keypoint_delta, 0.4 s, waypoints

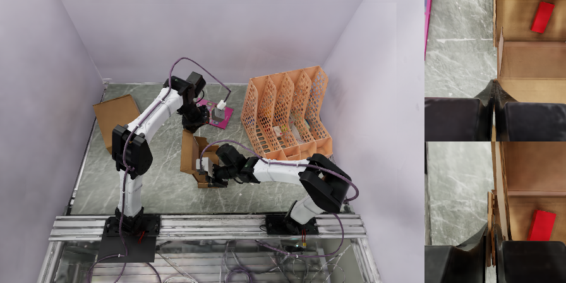R 22 899 346, -73 69 -3, -3 1 100, 8. L -42 771 523, 37 93 0, 1 0 -100, 1. Camera 943, 3 85 52, 100 -4 0

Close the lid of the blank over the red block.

R500500499499499509500499494 L499498498498501504498501495
